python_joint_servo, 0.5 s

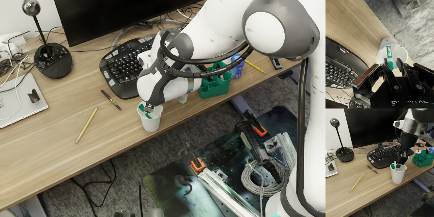R joints 13 24 7 -135 16 169 -47, 521 195 123, 14 17 -97, -77 63 0, 31. Camera -121 463 1048, 53 -26 -80, -46 -89 -1
arm.servo_j([0.227, 0.416, 0.123, -2.348, 0.282, 2.945, -0.824])
arm.gripper.move(0.031)

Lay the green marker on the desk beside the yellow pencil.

arm.servo_j([0.242, 0.487, 0.118, -2.310, 0.278, 2.981, -0.810])
